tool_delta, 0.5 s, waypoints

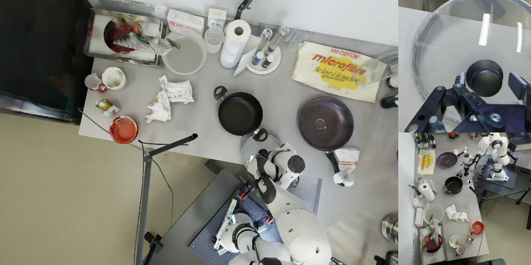R 364 1037 -84, 0 100 1, -100 0 2, 65. Camera 1090, 0 100 4, 100 0 0

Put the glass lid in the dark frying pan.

R497497505501501501501
